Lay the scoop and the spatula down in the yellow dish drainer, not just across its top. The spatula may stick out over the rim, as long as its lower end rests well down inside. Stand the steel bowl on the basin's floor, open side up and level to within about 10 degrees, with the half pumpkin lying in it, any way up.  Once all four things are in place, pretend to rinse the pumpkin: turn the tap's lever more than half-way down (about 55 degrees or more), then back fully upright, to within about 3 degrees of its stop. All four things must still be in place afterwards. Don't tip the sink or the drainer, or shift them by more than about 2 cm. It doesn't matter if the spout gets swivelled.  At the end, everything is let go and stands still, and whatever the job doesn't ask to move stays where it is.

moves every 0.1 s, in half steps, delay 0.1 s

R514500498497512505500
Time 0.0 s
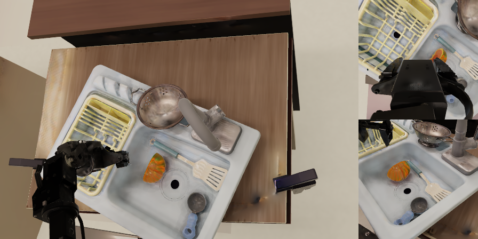C567 R414662274498598517401500485051

R530500497494524508500
R542504496493532510500
R547510495493534510500
R548518493491534509500
R546522494491532509500
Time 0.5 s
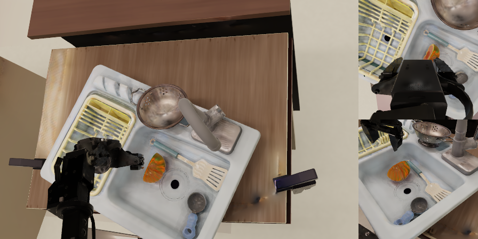C567 R422663273493599513401492508051

R527516496496518504500
R522518496494518504500
R522522496493520505500
R525524495494520504500
R515516496495512502500
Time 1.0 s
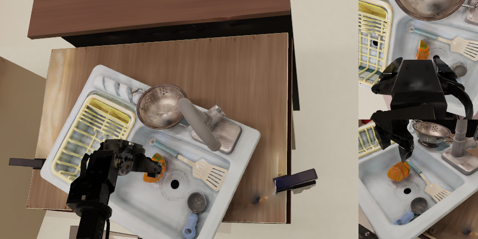C567 R428665272490599511404488524051

R508518497495512502500
R505520498495514502500
R505522498495514502500
R505524498494512504500
R505524498494514504500
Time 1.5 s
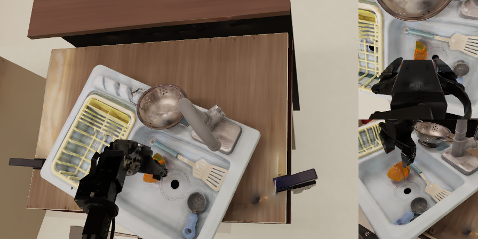C567 R429668272488599509407486533051

R507520499493512501500
R505512498496508500500
R505508498
R504508497
R503508499
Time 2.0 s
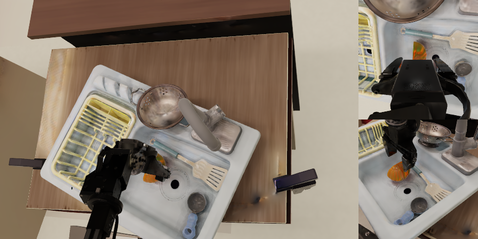C567 R429670272487599507408486537051

R503506499
R503504499
R503504499
hold
hold
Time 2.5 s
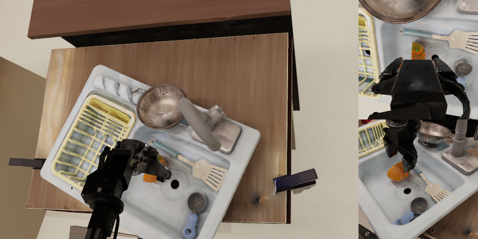C567 R429671272488599507409486538051

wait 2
R496518500
R492540498
R488546496
R489544495
R489534495
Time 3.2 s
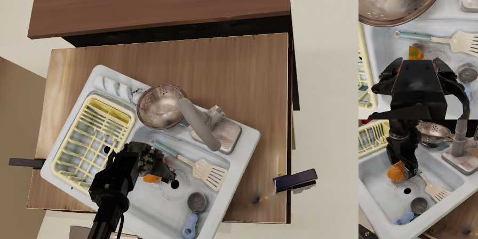C567 R429679272488599508410486541051

R490524497
R492510498500496500460
R495504497500494500460
R494500499500496500462
R496498500500498500471
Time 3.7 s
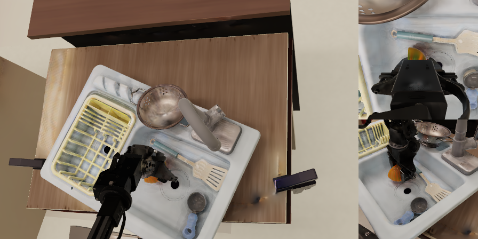C567 R428682272488599507410486541028

R496500500500496500472
R496500500500496500472
R498476499
R501452498
R502426501
R505402507506500501490
